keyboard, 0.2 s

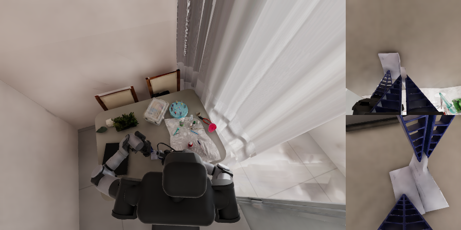R -128 1230 257, -76 63 16, 20 -1 98, 0. L -178 1181 297, 26 97 1, -6 0 100, 9. Camera 1239, -1 88 47, 100 1 0

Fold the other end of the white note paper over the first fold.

R> r1 L> s2 x9
